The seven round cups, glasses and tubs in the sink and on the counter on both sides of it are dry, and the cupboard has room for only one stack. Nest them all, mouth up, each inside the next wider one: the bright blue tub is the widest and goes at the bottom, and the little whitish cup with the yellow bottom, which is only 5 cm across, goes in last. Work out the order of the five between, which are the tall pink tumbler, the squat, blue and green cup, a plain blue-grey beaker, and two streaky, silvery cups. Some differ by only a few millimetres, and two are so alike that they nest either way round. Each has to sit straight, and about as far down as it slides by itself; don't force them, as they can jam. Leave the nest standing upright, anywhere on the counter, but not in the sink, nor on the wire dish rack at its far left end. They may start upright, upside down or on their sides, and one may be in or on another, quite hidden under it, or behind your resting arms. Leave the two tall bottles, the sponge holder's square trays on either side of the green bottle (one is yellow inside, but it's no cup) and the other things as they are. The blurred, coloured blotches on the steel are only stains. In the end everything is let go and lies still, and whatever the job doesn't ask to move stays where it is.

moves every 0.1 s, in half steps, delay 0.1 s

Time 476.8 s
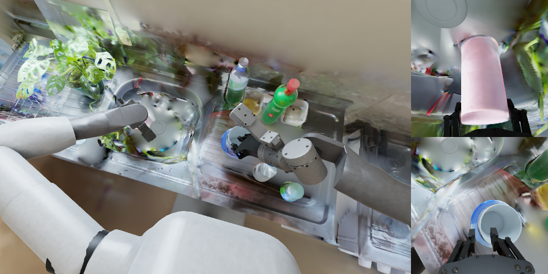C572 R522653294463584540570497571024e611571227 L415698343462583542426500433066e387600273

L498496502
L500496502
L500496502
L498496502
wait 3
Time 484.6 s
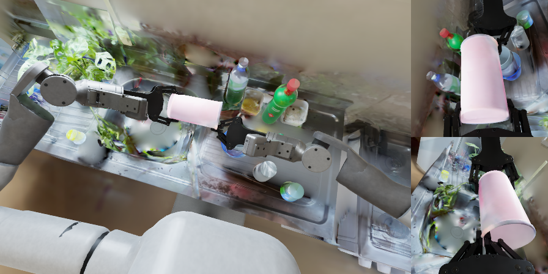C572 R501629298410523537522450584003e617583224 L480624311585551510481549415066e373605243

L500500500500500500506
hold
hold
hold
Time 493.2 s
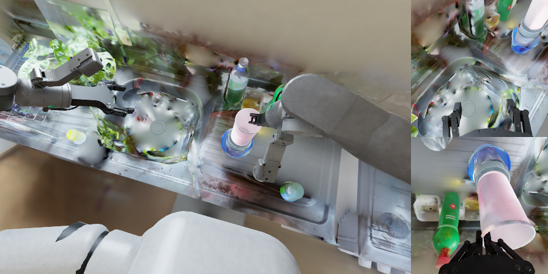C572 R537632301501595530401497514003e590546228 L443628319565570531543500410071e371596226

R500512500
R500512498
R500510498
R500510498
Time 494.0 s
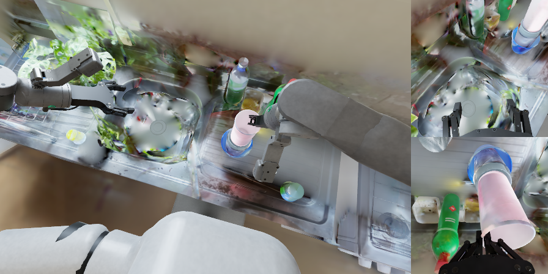C572 R537635302501595530401497514003e590547229 L443628319565570531543500410071e371596226

R500504498
hold
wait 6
R500510500
R500522502
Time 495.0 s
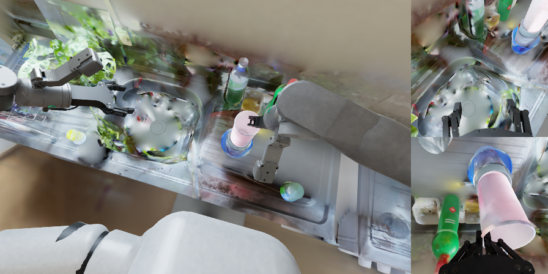C572 R537636301501595530401497514003e590547230 L443628319565570531543500410071e371596226

R500530500
R500530498
R502528498
R502528498
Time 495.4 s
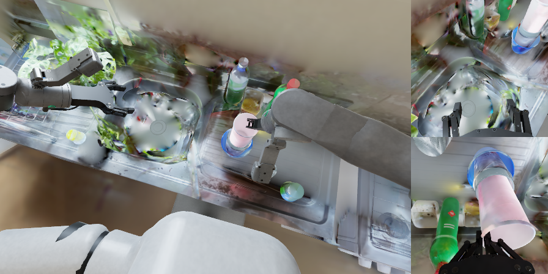C572 R537642302501595530401497514003e590549232 L443628319565570531543500410071e371596226

R500530498
R500530498
R500530498
R500530500
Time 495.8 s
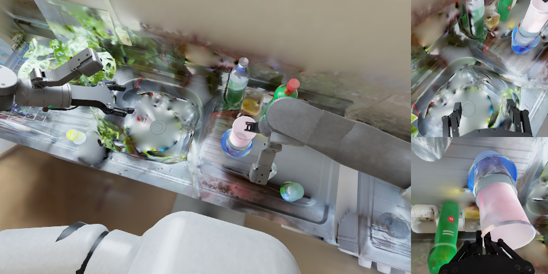C572 R537647302501595530401497514003e590550234 L443628319565570531543500410071e371596226

R500518500
R502514498
R500514500
R500510498500500500522
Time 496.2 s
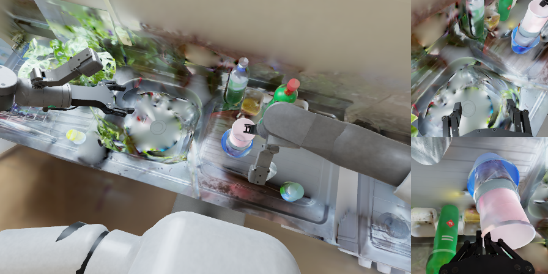C572 R537651302501595530401497514003e590551236 L443628319565570531543500410071e371596226

R500504498500500500522
R500500500500500500517
hold
hold
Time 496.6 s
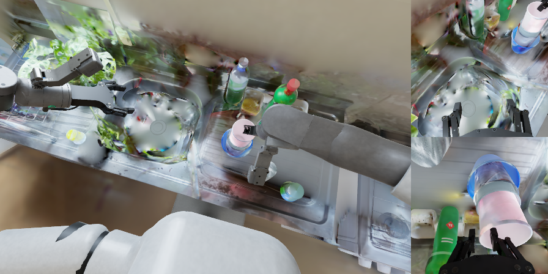C572 R536651301501595530401497514023e590551236 L443628319565570531543500410071e371596226

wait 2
R502488498
R501476496
R500474498
R500474500500500500540e508500490
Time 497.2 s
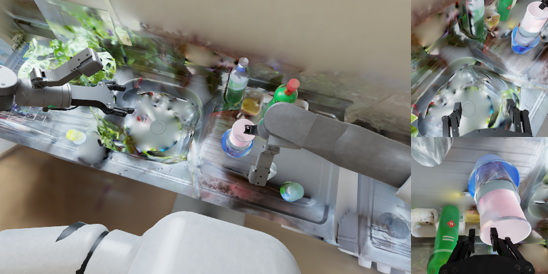C572 R537649301501595530401497514023e590551235 L443628319565570531543500410071e371596226

R500470498500500500540e508498490
R498468498500500502537
R500468498502500500518
R500470500502500500507
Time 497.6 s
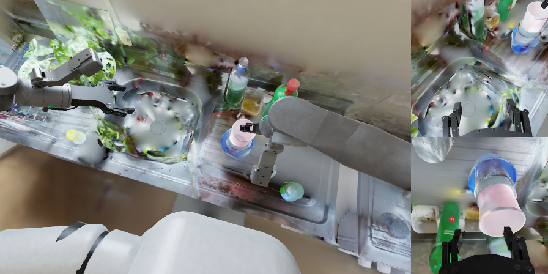C572 R537644300501596529401497514068e591550233 L443628319565570531543500410071e371596226

R498470500
R500468500
R500466502
R498466502
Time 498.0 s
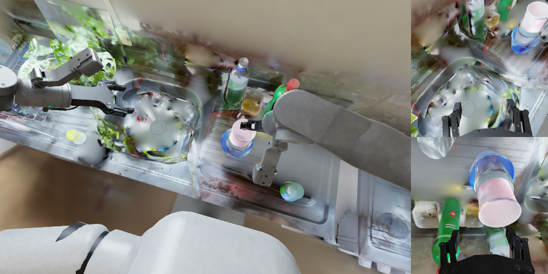C572 R537638300502596530401498513072e591548230 L443628319565570531543500410071e371596226

R498466502
R500472502
R500484502
R500494500
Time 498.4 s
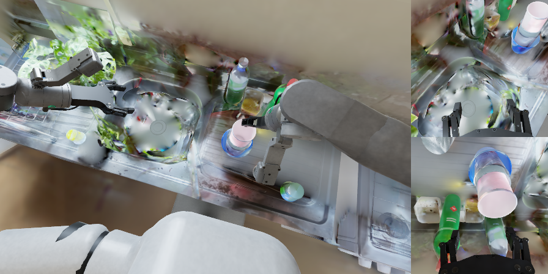C572 R537633300502595530401497513072e591547229 L443628319565570531543500410071e371596226

hold
hold
R514508497494504503500e510508500
R555534488483516507500e538532499
R604574470468530514500e573566496
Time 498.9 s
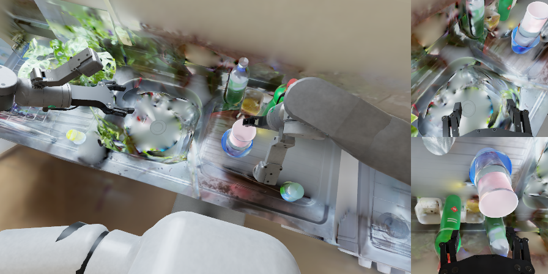C572 R539634300501596527401497516072e594549228 L443628319565570531543500410071e371596226

R639616439453538521500e595596486
R653644404441544523500e598614471
R646656371437544522500e589618455
R623646353443540521500e571606444
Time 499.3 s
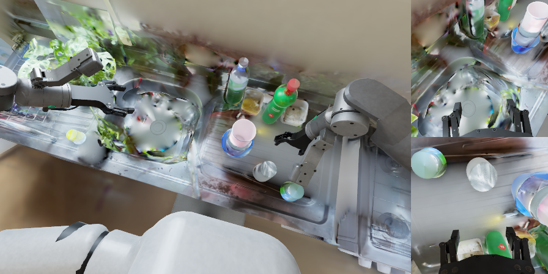C572 R570660282489599490411495546072e611568223 L443628319565570531543500410071e371596226

R588618361453532519500e550584444
R551574403470520512500e527552462
R518530458487508505500e511522484
R502506489
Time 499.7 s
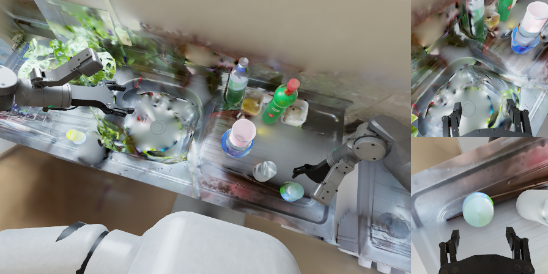C572 R583676263478593471419500559072e619581215 L443628319565570531543500410071e371596226

hold
hold
hold
R497510494
R494520489
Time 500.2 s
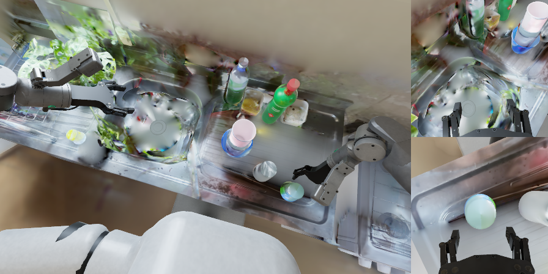C572 R583677262478593470420500559072e620582215 L443628319565570531543500410071e371596226

R492524487
R492524487
R493526487
R493526487
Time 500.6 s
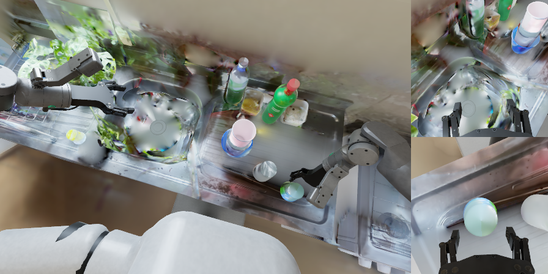C572 R581681260478593470420500559072e620583215 L443628319565570531543500410071e371596226

R494524489
R494524491
R494520491e505520495
R494516491e505520495
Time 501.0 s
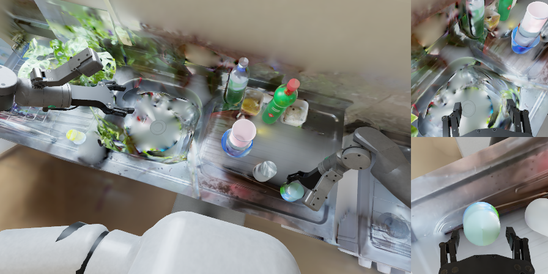C572 R580686259478593470420500559072e620585215 L443628319565570531543500410071e371596226

R495516493
R497514494
R497512496
R498506498500500500460
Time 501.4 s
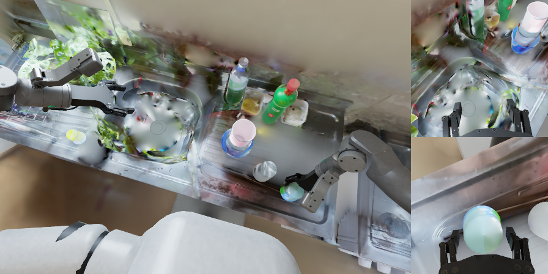C572 R579689257478593470420500560072e621588215 L443628319565570531543500410071e371596226

R500502498500500500460
R500502500500500500460
R500502500500500500460
R500500500500500500460
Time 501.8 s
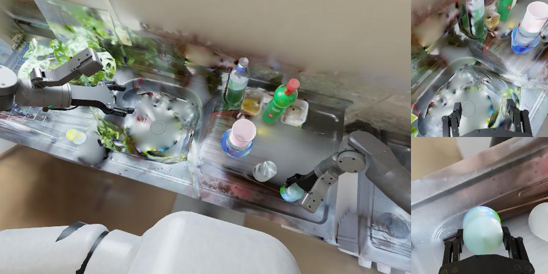C572 R579689257478593470420500560058e621588215 L443628319565570531543500410071e371596226

R500500500500500500460
R500490500
R500478500
R500470502
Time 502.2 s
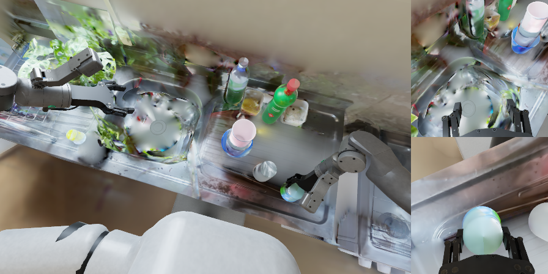C572 R579688257478593470420500560058e621587214 L443628319565570531543500410071e371596226

R500468502
R498468502
R498478502
R498490502
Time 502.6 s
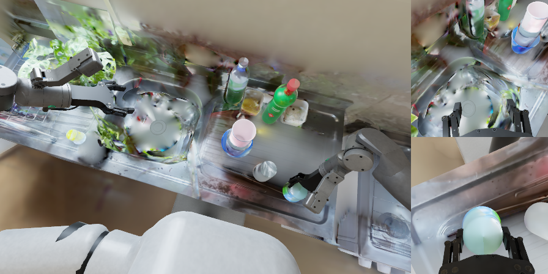C572 R579683257478593470420500560058e621586212 L443628319565570531543500410071e371596226

hold
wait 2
R446492486498504523490e505516485
R339462457495514572490e515550452
R286416443493524603490e518568421
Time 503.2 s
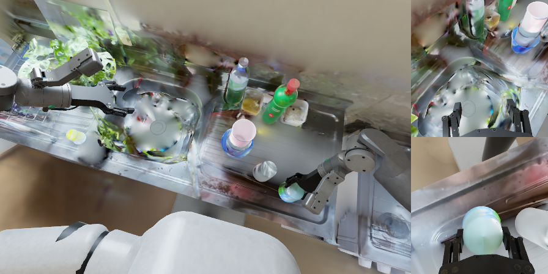C572 R570680255464588470422489562058e622588210 L443628319565570531543500410071e371596226

R345410456495524582490e511552429
R437454481497512537490e503524463
R487490494500502508490
hold
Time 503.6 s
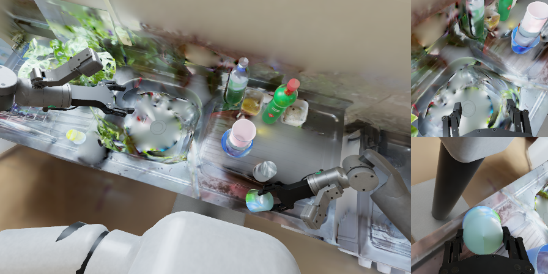C572 R544667249426562475442459571058e624596199 L443628319565570531543500410071e371596226

hold
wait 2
R492494510499502506490e500502508
R464472537500506520490e499510527
R433440576500514541490e496524552
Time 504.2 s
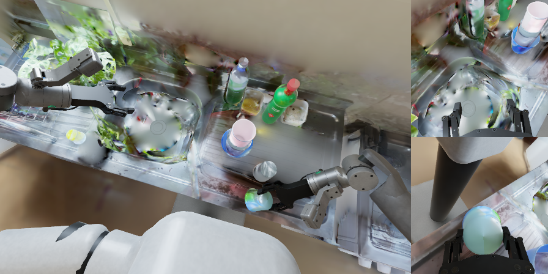C572 R543665251423559476445457571058e624598201 L443628319565570531543500410071e371596226

R409408611499520559490e491540569
R404382636498526574490e482560579
R417362652495532582490e475576574
R448358654492536585490e469586561
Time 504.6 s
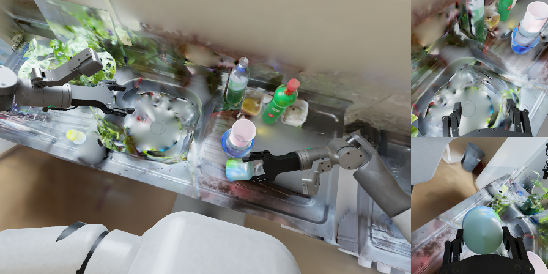C572 R523639279401510494489439579058e621608215 L443628319565570531543500410071e371596226

R484372643491538581490e466586545
R514406617490532567490e469574530
R520448574494520542490e479548516
R510484531497510517490e491522506
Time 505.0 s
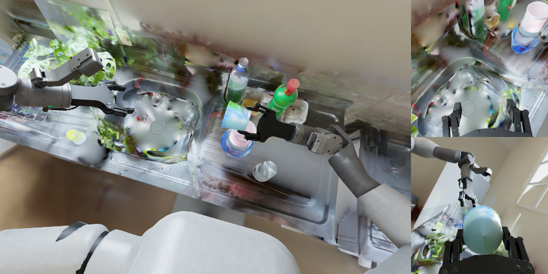C572 R522619301407467514530448580057e616620222 L443628319565570531543500410071e371596226

R503498507
hold
hold
hold
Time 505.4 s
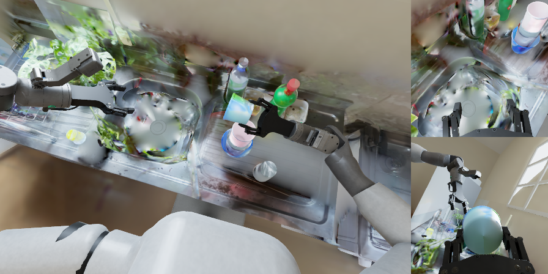C572 R523618303409463517535450579057e615623223 L443628319565570531543500410071e371596227

L518498501502504498500e500502510
L563492500504520489500e499508539
L623482493504540479500e503516581
L665472479505554471500e511522612
L684462461504562465500e524526628
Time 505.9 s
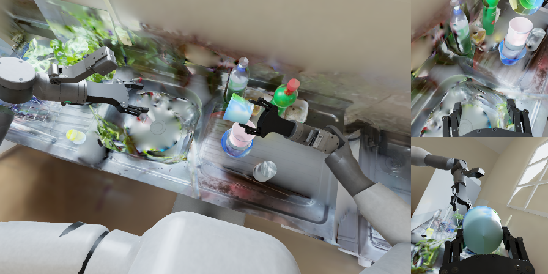C572 R523618303409463517535450579057e615623223 L465624317579559516520499402071e373598239

L681456443504562465500e536524627
L659454435502558467500e544520616
L621462440501546473500e542520592
L574476460499528484500e529514558
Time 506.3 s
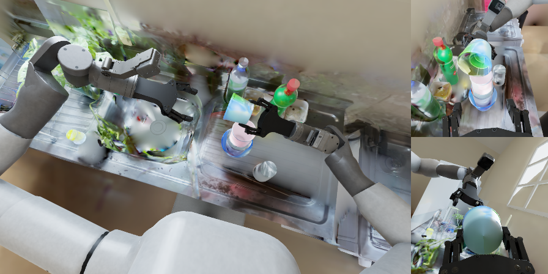C572 R523618303409463517535450579057e615623223 L494616307590541485484500401071e378602259

L531490482499512492500e513504524
L507496497
hold
hold
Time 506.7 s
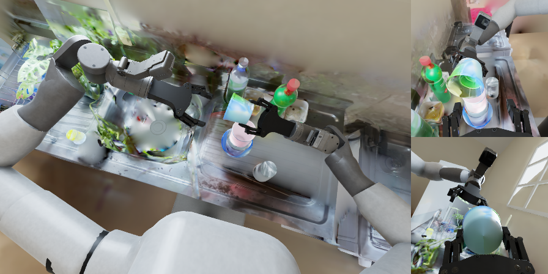C572 R523618303409463517535450579057e615623223 L500614303591536477476501403071e381603265

hold
hold
L511504496500500500460
L523508494500500498460
L529512490500502498470
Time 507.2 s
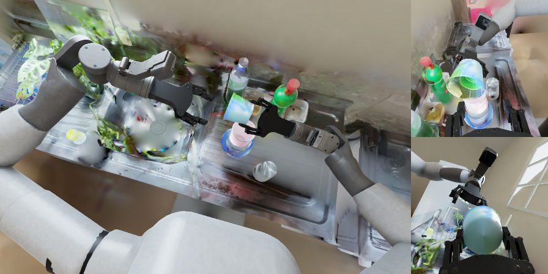C572 R523618303409463517535450579057e615623223 L501614303591535478476501403050e382603265

L519512492498502498489
L519510492
Re497518493 L523510494
Re495520493 L529512490
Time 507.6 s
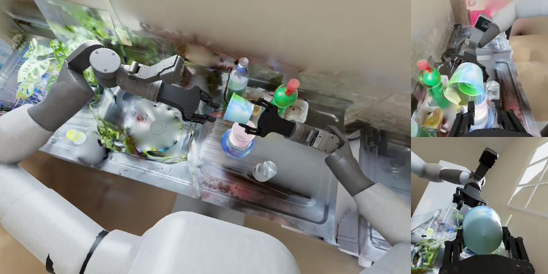C572 R523618303409463517535450579057e615623223 L506616302591534477475501403031e383604267

L519510494
L517510493
L521510494
L519510492
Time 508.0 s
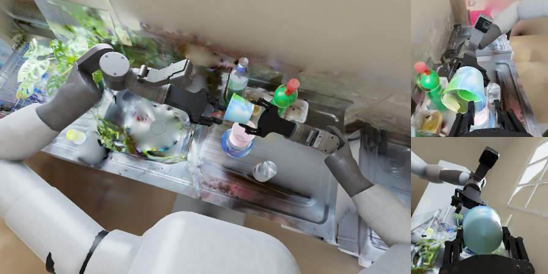C572 R523618303409463517535450579057e614625222 L510617301591534477475501403030e385605270

L515508493
L507506497500500500469
Re497512494 L504504497500500500469
Re497512496 L500502500500500500482
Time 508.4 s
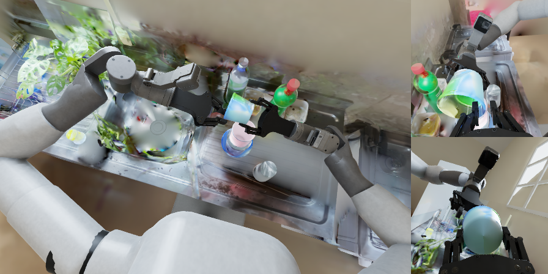C572 R523618303408464517534449579057e614625222 L512619300591534477475501403003e386605271

hold
hold
hold
R502498502500500500516
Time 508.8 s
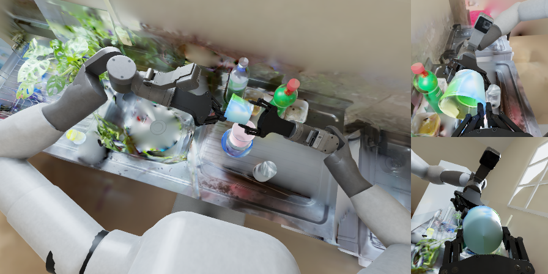C572 R523618303408463517535450579057e614626221 L512619300591534477475501403003e386605271

R502498502500500500516
R500500502500500500514
hold
hold
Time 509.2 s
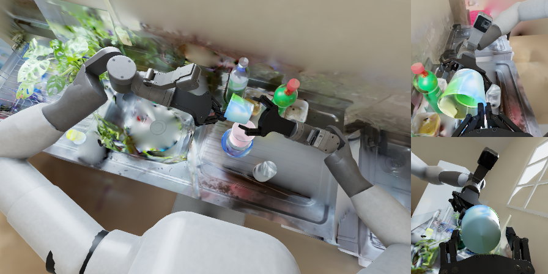C572 R524618304409463517535450579072e614626221 L512619300591534477475501403002e386605271

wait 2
R509504496
R517506495
R522508498
R520506498
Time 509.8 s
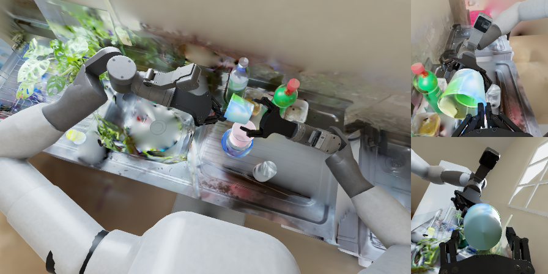C572 R525619303408463517534450579072e614626221 L512619300591534477475501403002e386605271

R518506499
R516506499e498512488
R514504499e498516488
R512504500
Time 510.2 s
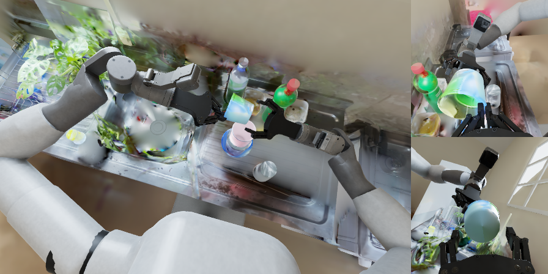C572 R528620302408464517534450579072e614627219 L512619300591534477475501403002e386605271

R510504498
R510502498
R512502500
R512502500
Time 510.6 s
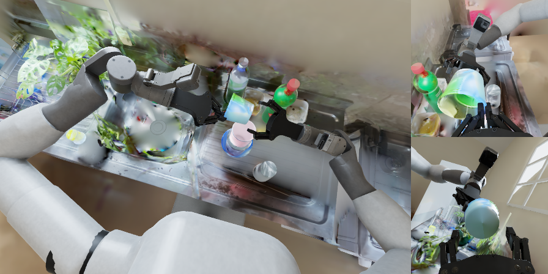C572 R530621302408463517534450579072e614628218 L512619300591534477475501403002e386605271

R510502500
R510502498e496514491
R510502498e496516489
R510504500
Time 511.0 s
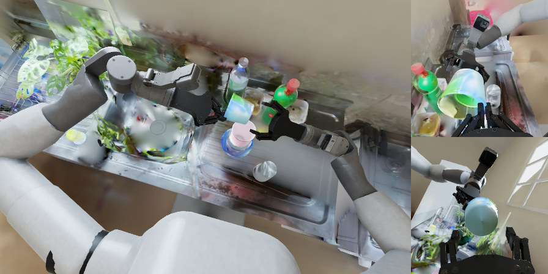C572 R532621302408463517535450579072e614629217 L512619300591534477475501403002e386605271

R508504499
R508502499
R510502498
R512502500
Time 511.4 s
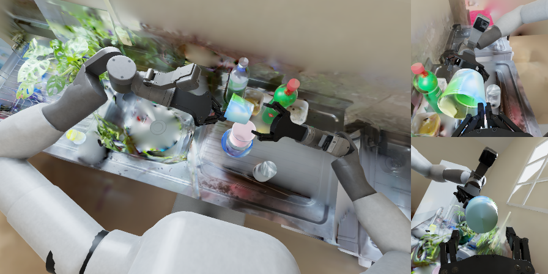C572 R533622301408463517534450579072e614630216 L512619300591534477475501403002e386605271

R508502500
Re497510494
Re497510494
hold
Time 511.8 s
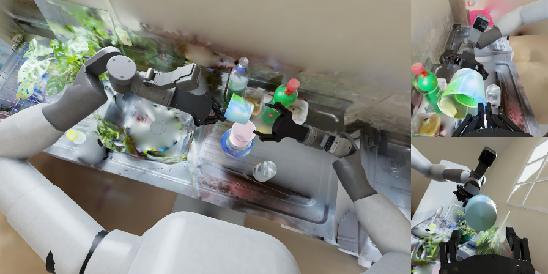C572 R534622301408463517535450579072e614631216 L512619300591534477475501403002e386605271

hold
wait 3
R507510497496504499500e504498489
R526544489485510497500e516490464
R550588474472518491500e526474434
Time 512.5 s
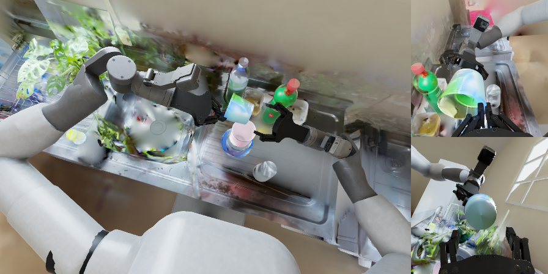C572 R536624301409464520536452580072e614630213 L512619300591534477475501403002e386605271

R571624456459524487500e534458408
R585640433452528485500e533440394
R592644413448530483500e527424393
R589630402448530483500e518414403
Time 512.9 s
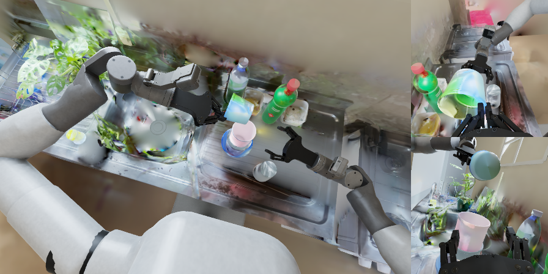C572 R553651290413485547550474583072e620619195 L512619300591534477475501403002e386605271

R579610400454526484500e509414421
R563582413463520487500e504428444
R538546442478514492500e500452467
R514518475491506498500e499480486
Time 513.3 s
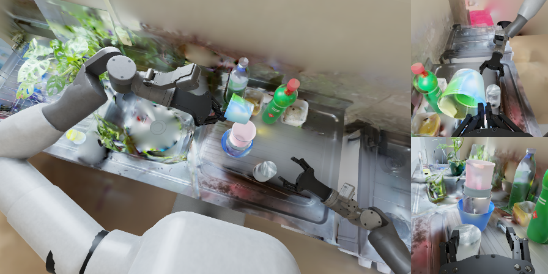C572 R565667275421505561560489579072e622607182 L512619300591534477475501403002e386605271

R500504492
hold
hold
hold
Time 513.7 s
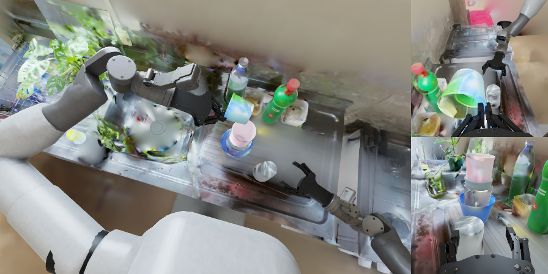C572 R566669273421506561561490579072e622606181 L512619300591534477475501403002e386605271

R495530493491502498500e500506500
R486588478475504495500e498520502
R482604469471504495500e499526504
R488558478484502499500e498516502
R497516493
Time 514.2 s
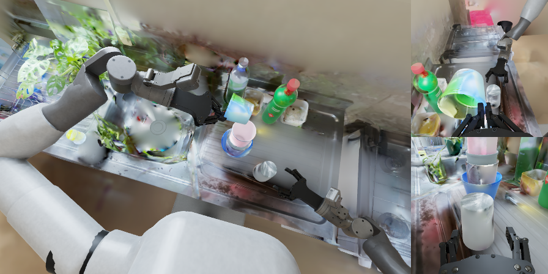C572 R564683269423517561562500578072e622608181 L512619300591534477475501403002e386605271

hold
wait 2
L506498497504502499498e503498504
L518494488512510500498e513494516
L536490477527520501498e527486536
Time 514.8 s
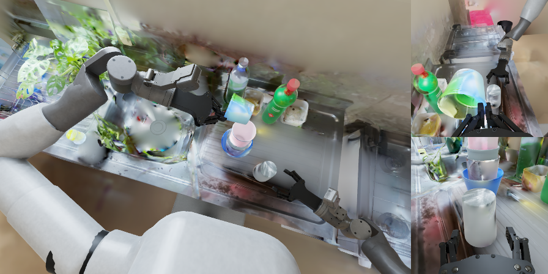C572 R564684269423518561562500578072e622609181 L513619299591535476473503404002e387605272

L549488466539532503498e542474549
L557490455550542507498e556458559
L558500450559548511498e566438561
L550512454568552518498e575418553
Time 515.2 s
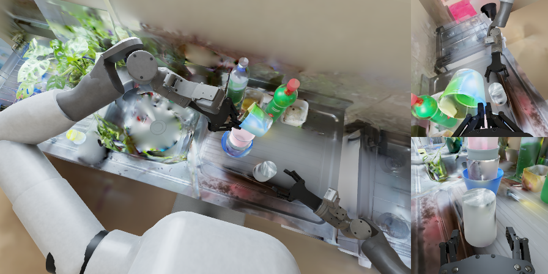C572 R564684269423518561562500578072e622609181 L523618292582547467451529418002e395598281

L538526466576554526498e581400542
L524532485582554533498e586386524
L504534511583552539498e584376504
L489528539582544544498e578376483
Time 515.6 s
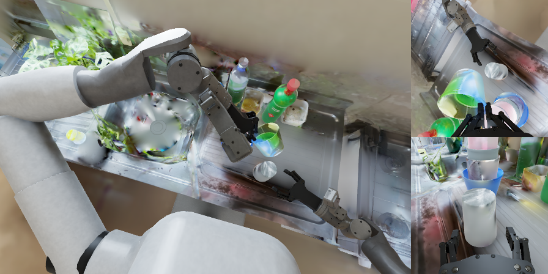C572 R564684269423518561562500578072e622609181 L529624287557578474419548467002e411579288

L475516562578536544498e573384466
L469500573571530544498e563396456
L467486573560520539498e552416453
L471478560546512530498e539438460
